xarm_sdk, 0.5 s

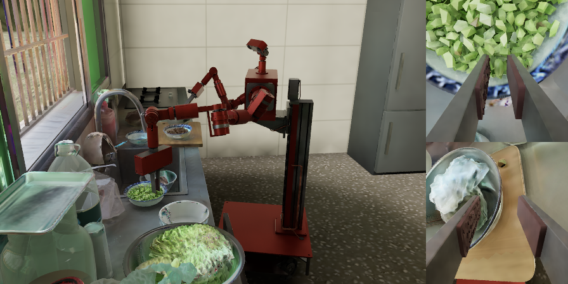R 565 -344 143, 57 37 -73, 10 -92 -39, 35. L 447 760 74, 0 0 -100, -50 -87 0, 15. Base. Head 31 46. Camera 8 2093 784, 14 -93 -34, -99 -15 0
right.set_servo_cartesian([564.9, -343.6, 143.2, -151.8, -34.3, -10.4])
right.set_gripper_position(317)
left.set_servo_cartesian([447.4, 760.1, 73.9, 180.0, 0.2, -29.9])
left.set_gripper_position(138)
base.move(0.0, 0.0, 0.0)
head.move(31.4, 45.8)

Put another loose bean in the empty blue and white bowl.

right.set_servo_cartesian([564.9, -343.6, 143.2, -151.9, -34.4, -10.4])
right.set_gripper_position(309)
left.set_servo_cartesian([446.1, 759.9, 75.7, 179.8, 0.3, -29.9])
left.set_gripper_position(37)
head.move(31.4, 45.6)
